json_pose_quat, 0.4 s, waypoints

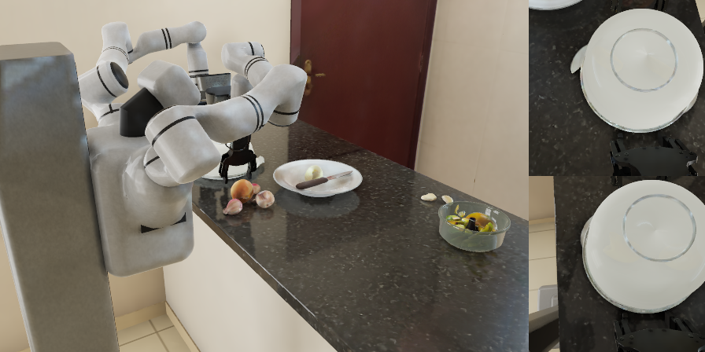R 281 120 20, 2 20 -98, 99 -10 0, 62. L 304 348 23, -1 -21 -98, -100 8 0, 61. Camera -260 -919 523, 47 79 -40, 86 -51 0
{"right": {"position": [0.281, 0.120, 0.020], "rotation": [0.070, -0.738, -0.667, -0.075], "gripper": 0.062}, "left": {"position": [0.304, 0.348, 0.023], "rotation": [0.076, 0.675, -0.730, 0.073], "gripper": 0.061}}

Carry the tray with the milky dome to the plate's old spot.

{"right": {"position": [0.284, 0.134, 0.018], "rotation": [0.069, -0.738, -0.667, -0.076]}, "left": {"position": [0.301, 0.336, 0.020], "rotation": [0.077, 0.676, -0.729, 0.071], "gripper": 0.062}}
